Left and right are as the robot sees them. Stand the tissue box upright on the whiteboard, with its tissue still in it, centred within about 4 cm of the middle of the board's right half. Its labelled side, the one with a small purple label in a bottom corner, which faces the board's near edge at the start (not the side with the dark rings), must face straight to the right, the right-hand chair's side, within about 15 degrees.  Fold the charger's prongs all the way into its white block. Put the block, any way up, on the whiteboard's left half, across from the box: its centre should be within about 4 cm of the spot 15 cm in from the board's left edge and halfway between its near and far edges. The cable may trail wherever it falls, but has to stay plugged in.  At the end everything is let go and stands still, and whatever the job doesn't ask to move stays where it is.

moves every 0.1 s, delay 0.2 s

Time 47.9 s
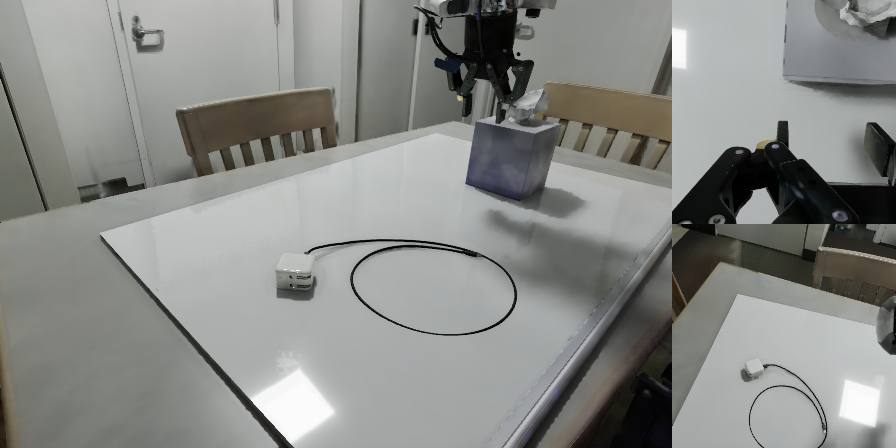C528 R564542433516597518572501431059e611420337

R501502495497504500500
R500502497497504500500
R499500499498503500500
R498499501
R498498503
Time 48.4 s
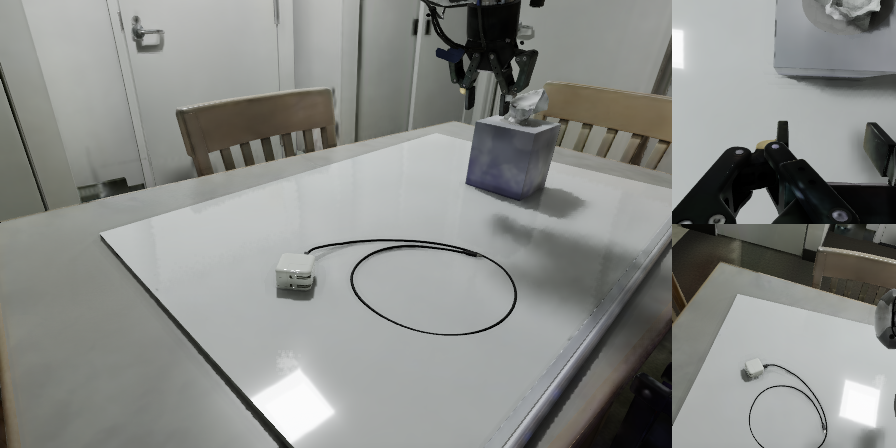C528 R565543431517597515570499429059e611419335

R497498503
R497498503
R498500503
R499501502
R500502502
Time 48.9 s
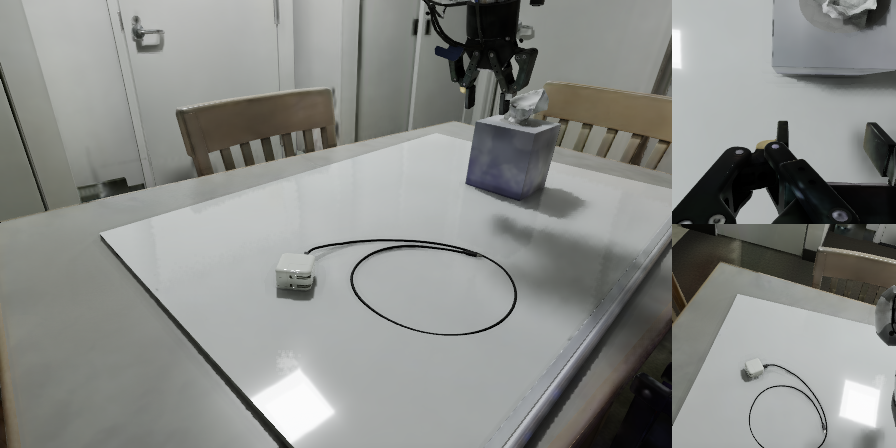C528 R565542431517597515570499428059e611419335

R500502501
R500502501
hold
hold
hold
